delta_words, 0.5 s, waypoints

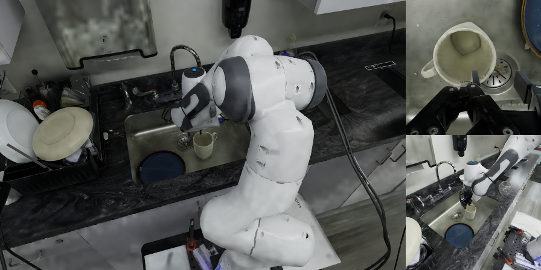R -41 856 739, -3 100 9, -98 -1 -21, 47. Camera 868, 0 76 65, 100 0 0

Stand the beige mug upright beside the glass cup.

R left 3 down 64 near 8 tipnear 1 close 1
